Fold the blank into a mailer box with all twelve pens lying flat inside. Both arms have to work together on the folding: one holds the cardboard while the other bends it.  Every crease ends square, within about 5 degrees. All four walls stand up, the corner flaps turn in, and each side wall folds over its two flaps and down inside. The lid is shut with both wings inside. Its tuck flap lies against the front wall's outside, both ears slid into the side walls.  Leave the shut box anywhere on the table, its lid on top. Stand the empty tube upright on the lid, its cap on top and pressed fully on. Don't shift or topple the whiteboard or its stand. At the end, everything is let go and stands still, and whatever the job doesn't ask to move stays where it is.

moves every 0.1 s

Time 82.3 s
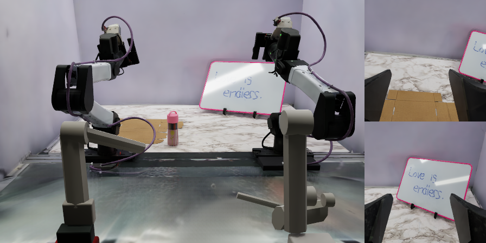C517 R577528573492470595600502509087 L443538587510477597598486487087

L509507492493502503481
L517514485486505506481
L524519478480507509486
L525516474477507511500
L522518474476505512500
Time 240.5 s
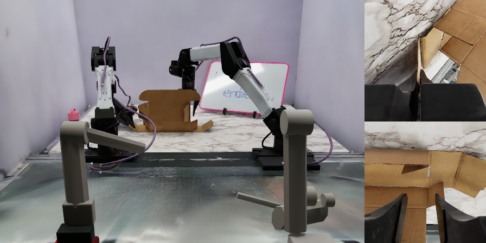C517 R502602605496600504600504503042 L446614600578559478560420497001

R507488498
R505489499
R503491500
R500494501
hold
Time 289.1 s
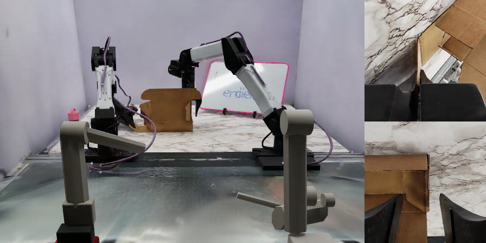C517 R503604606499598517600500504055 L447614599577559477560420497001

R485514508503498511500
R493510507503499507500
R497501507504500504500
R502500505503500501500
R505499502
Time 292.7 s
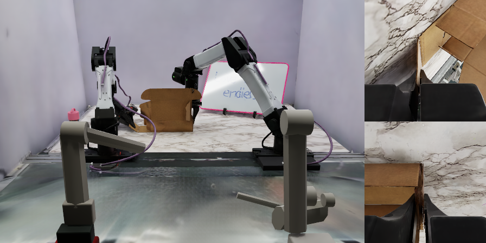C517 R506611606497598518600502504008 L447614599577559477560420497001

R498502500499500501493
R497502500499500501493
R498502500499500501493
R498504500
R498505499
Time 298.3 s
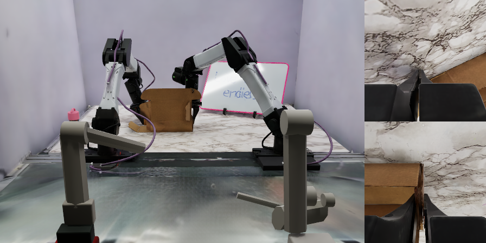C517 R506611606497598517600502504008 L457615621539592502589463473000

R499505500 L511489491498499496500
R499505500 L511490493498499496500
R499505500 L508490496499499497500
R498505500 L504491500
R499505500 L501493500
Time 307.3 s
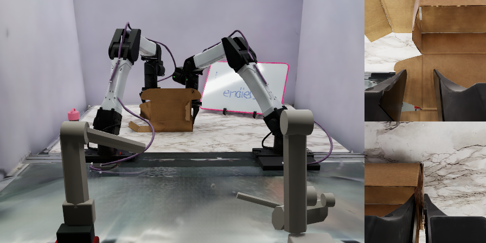C517 R506611606497599517600503504008 L468594596505598480600494498040

R498505500 L502497493503500500500
R498505500 L503503510511499500500
R498504500 L503511523517499501500
R498505500 L503519532522499501500
R498505499 L504522539526499500500
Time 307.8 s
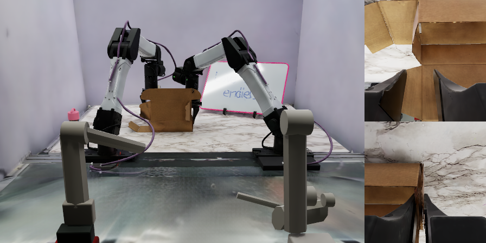C517 R506611606497599517600503504008 L468598600505599491600494497040

R498505500 L504527528520499499500
R498504500 L505527517513499499500
R498505500 L505524508507499499500
R498505499 L505522504505499499500
R498505499 L504521502503499500500
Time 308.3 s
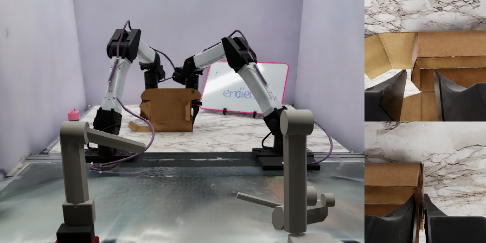C517 R506611606497599517600503504008 L468606604507600502600493496040

R498505500 L503521499
R498505500 L503519499
R498504500 L503518497
R498505499 L502515493498499501494
R498505499 L500512489496499502494
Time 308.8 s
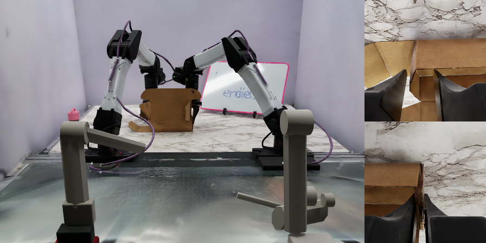C517 R506611606497599517600503504008 L469609605507600504600493496037

R498505499 L499510487495499502495
R498504499 L498510484494499503500
R498505499 L498510484494499503500
R498505499 L498510485494499502490
R498505499 L498509486495499502490
R498504500 L499509486495499502492
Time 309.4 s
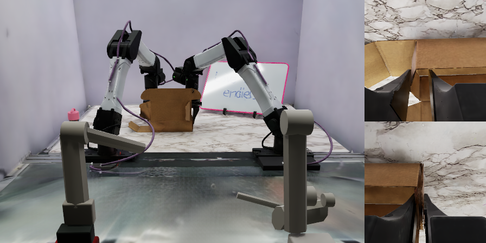C517 R506611606497599517600503504008 L469609605507600503600493496025

R498505500 L499509487495499502500
R498505500 L499509487495499502500
R498505499 L499508489496499502500
R498504499 L500505492497499502492
R498505499 L500502496499499501492
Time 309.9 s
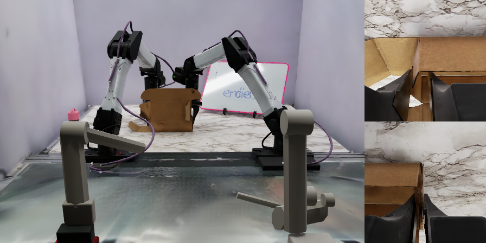C517 R506611606496599517600503504008 L468611602504600500600496497020

R498505500 L501501497499499500494
R498505500 L502501497
R498504499 L502501497
R498505499 L502501497
R498505499 L502500497498501499493
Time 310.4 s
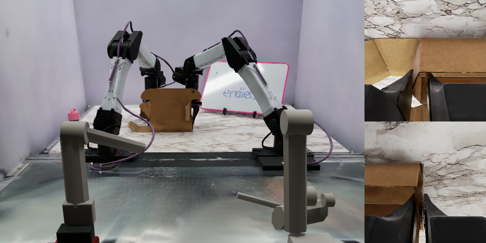C517 R506611606496599517600503504008 L468612603504600501600496498017

R498505499 L501500497498500499493
R498505499 L501500496498500499495
R498505499 L501500496
R498505499 L501500496
R498505499 L501500496
R498505500 L501500496
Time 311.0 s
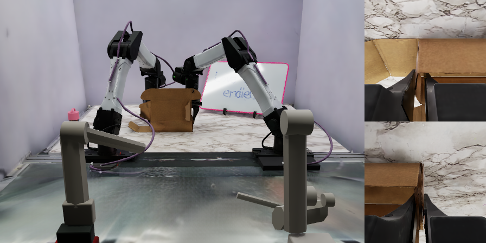C517 R506611606496599517600503504008 L468612603504600501600496498011

R498504500 L500500496
R498505499 L500500497
R498504500 L499500497
R498505500 L499500497
R498505500 L499500497
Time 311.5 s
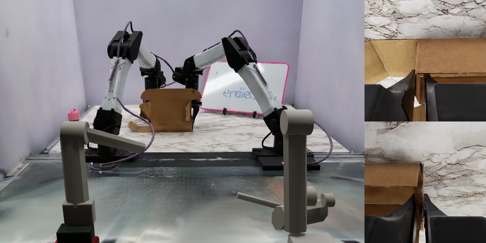C517 R506611606496599516600503504008 L468612602506600500600494498011

R498505500 L498500498
R498504500 L498500498
R498505500 L498500498
R498505500 L499500499
R498505500 L499500499
R498505500
R498505500
R498504500
R498505500
R498504500
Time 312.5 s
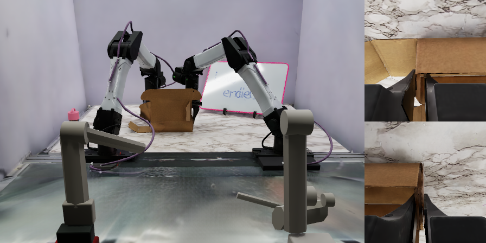C517 R506611606496599516600503505008 L468612602505600499600495498011

R498505500
R498505500
R498505500
R498504500
R498505500
R498505500
R498505500 L499500501501500501510
R498505500 L499500501501500501510
R498504500 L500500501501500501507
R498505500 L500499502
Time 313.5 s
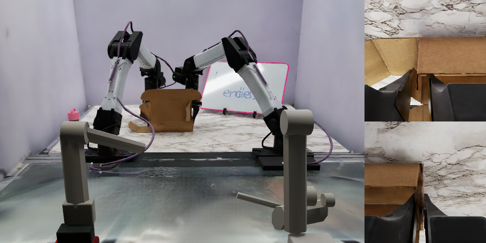C517 R506611606496599516600503505008 L468612601504600498600496498020

R498505500 L501499503
R498504500 L502499503
R498505500 L502492503502500499510
R498505500 L502485503501500499510
R498505500 L502473503501500499508
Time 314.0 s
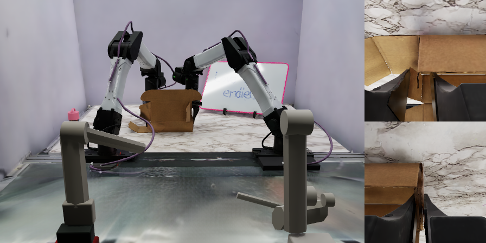C517 R506611606496599516600503505008 L467611600503600497600497498030

R498504500 L502460505
R498504500 L499454507505500490500
R498504500 L496452508509501481500
R498504500 L488459512513501473500
R498504500 L481465515516502469500
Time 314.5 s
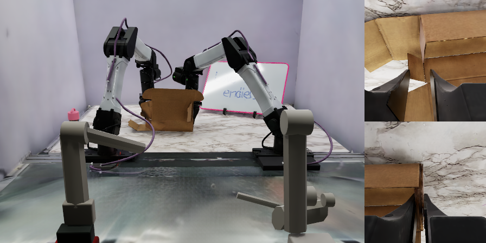C517 R506611606496599516600503505008 L465601598515599495599485499030

R498504500 L476475518518503469500
R498504500 L476483522520505470500
R498504500 L476486526522505471500
R498504500 L475485528525504472500
R498504500 L473486529526502474500
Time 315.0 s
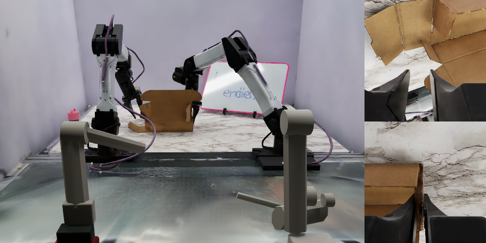C517 R506611606496599516600503505008 L452599596546589500589454503030

R498505500 L472487527526501475500
R498505500 L472488524525500475500
R498504500 L472489520524500475500
R498504500 L472494521524499476500
R498504500 L473500522523499477500
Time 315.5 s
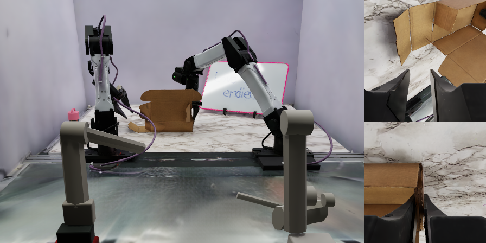C517 R506611606496599516600503505008 L441598596569571513572430503030

R498505500 L480513523521499480500
R498504500 L485522524520499482500
R498504500 L495522524516498489500
R498505500 L501517524512496496500
R498505500 L505511523512496500500
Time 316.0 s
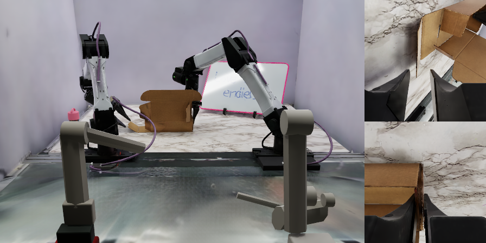C517 R506611606496599516600503505008 L438608597580558517558419505030

R498504500 L507508523513497502500
R498504500 L508507526514498502488
R498505500 L506505528515498502488
R498504500 L502502530516497502491
R498504500 L499500525515498502493
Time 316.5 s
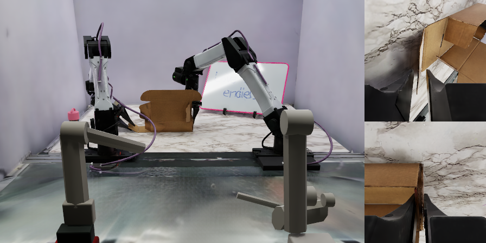C517 R506611606496599516600503505008 L443613598579559518559419505018

R498504500 L499498520513499501494
R498504500 L499496517512500501495
R498504500 L499496515512501501500
R498504500 L500496513511502501500
R498504500 L499495514512501501500
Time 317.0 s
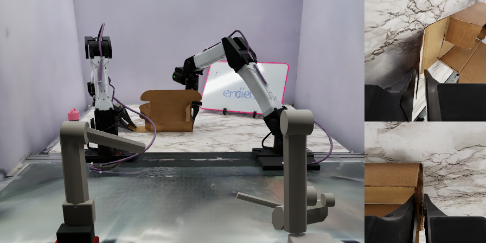C517 R506611606496599516600503505008 L446614597579559517559419506013

R498504500 L497495515512501501488
R498504500 L495495517512500501488
R498504500 L494493519513500501493
R498504500 L494493520512499501500
R498505500 L494493520512499501500
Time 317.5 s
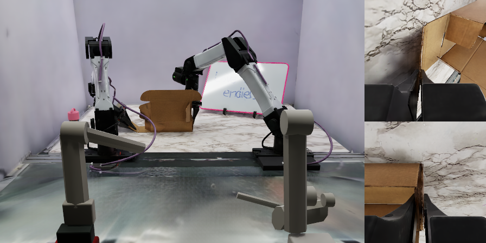C517 R506611606496599516600503505008 L446614596579559516559419504002

R498504500 L494493518511499501500
R499504500 L494493518511499501499
R499504500 L495493517510499501499
R499504500 L496494516509499500499
R499504500 L497494513506499500499
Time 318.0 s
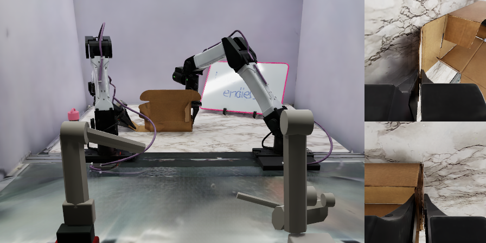C517 R506611606496599517600504502008 L446614598579558519560420499001

R499504499 L498496510504499500500
R500504498501498498493 L498496507503499499500
R500505498501497498493 L498496506
R501504499500497498493 L499496504
R501504499500497498493 L499497503
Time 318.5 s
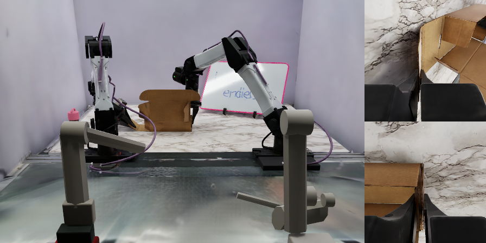C517 R506611607496598517600504501008 L445613600579557521559420496001

R501504499500497498493
R501504498500496498493
R501504498500496498493
R501504498500496498493
R501504498500496498493
R501504498500496498493
R501504498500496498493
R501504498500496498493
R501504498500496498493
R501504497500496498493 L499501499
R501504497500496498493 L499501499499500501516
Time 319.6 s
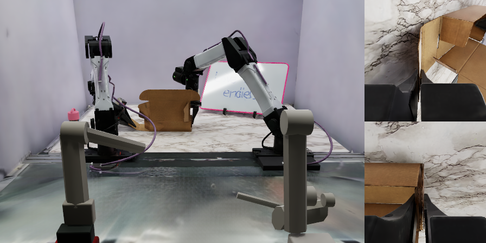C517 R506611607495598517600505500008 L445612600579557522559419496002

R501504497500496498493 L499501499499500501516
R501504498500496498493 L500502498499500501514
R501504498500496498493 L502503493
R501504498500496498493 L504504490498502500500
R501504498500496498493 L504504490498502500500
R501504498500496498493 L503504490497502500500
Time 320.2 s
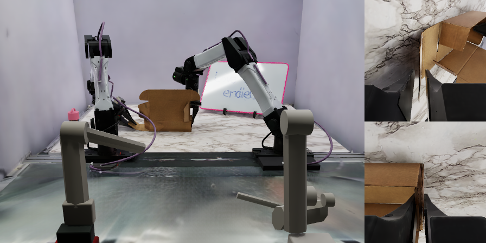C517 R506611607495598517600505500008 L444612602579556525559419497016

R501504497500496498493 L497499489498502500500
R501504497500496498493 L490494490
R501504498500496498493 L483488489
R501504498500496498493 L476482491
R501504498500496498493 L476477482497504501500
